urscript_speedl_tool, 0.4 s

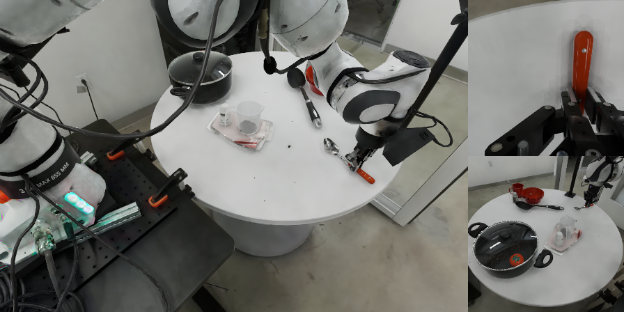R 336 591 459, 2 100 1, -85 2 -53, 14. Camera 604, -3 76 65, 100 4 0

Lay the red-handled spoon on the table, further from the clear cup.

speedl(in_tool([-0.001, 0.000, -0.001, -0.01, -0.01, 0.00]), a=5)
rq_move(134)
